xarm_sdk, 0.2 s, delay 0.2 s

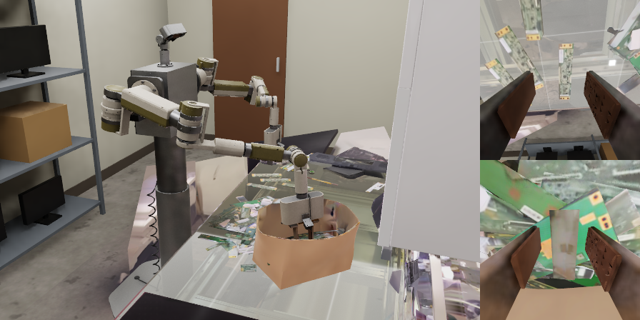R 688 -316 108, 9 0 -100, -79 -61 -7, 46. L 383 331 145, -2 0 -100, -8 -100 0, 50. Camera 950 -1676 906, -32 88 -34, 94 34 0
right.set_servo_cartesian([688.2, -316.3, 107.8, -175.7, -3.1, -52.7])
right.set_gripper_position(463)
left.set_servo_cartesian([383.0, 330.7, 145.1, 180.0, 1.1, -4.7])
left.set_gripper_position(508)

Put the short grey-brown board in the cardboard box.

right.set_servo_cartesian([686.6, -315.0, 118.3, -175.7, -3.0, -52.6])
right.set_gripper_position(464)
left.set_servo_cartesian([382.9, 330.7, 145.1, 180.0, 1.0, -4.8])
left.set_gripper_position(509)
